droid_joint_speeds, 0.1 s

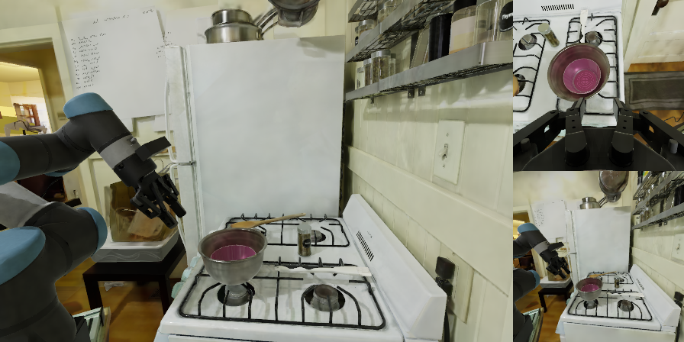R joints -197 -146 150 -126 -85 3, 285 76 220, 53 -7 -85, -28 -95 -9, 42. Camera 372 -487 429, 18 96 -21, 98 -19 -4

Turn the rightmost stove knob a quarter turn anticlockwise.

[1.52, 0.36, 0.09, -0.63, -1.56, 1.08, 0.50]
